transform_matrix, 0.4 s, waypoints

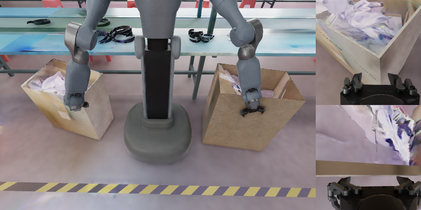R -204 -668 -311, 22 -47 -86, -13 -88 45, 103. L -152 545 -295, 54 30 -79, 37 -93 -10, 61. Camera -964 -7 554, 71 0 -71, 1 -100 0
right matrix: 0.967 -0.127 0.219 -0.204 -0.010 -0.884 -0.468 -0.668 0.253 0.450 -0.856 -0.311; gripper: 0.103
left matrix: 0.759 0.367 0.538 -0.152 0.237 -0.925 0.296 0.545 0.606 -0.097 -0.789 -0.295; gripper: 0.061

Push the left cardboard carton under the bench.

right matrix: 0.959 -0.132 0.250 -0.180 0.001 -0.882 -0.471 -0.673 0.282 0.452 -0.846 -0.310
left matrix: 0.758 0.366 0.539 -0.151 0.237 -0.926 0.294 0.546 0.607 -0.095 -0.789 -0.302; gripper: 0.060
